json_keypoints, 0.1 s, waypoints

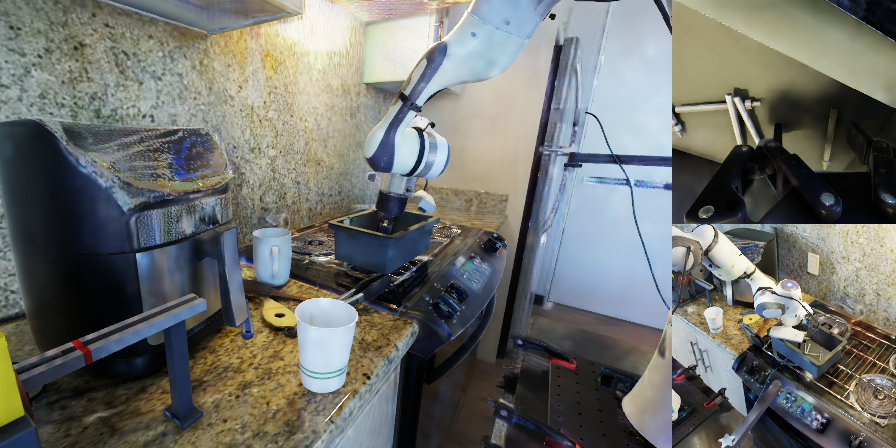R 554 -207 31, 16 6 -98, -35 94 0, 61. Camera 205 535 319, 53 -81 -25, -83 -55 3
{"arm": {"points": [534.4, -214.1, 148.8, 568.1, -244.3, 30.6, 539.9, -168.8, 30.8]}}

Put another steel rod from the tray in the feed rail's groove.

{"arm": {"points": [541.8, -217.0, 143.0, 575.6, -246.8, 24.8, 546.7, -172.2, 24.8]}}
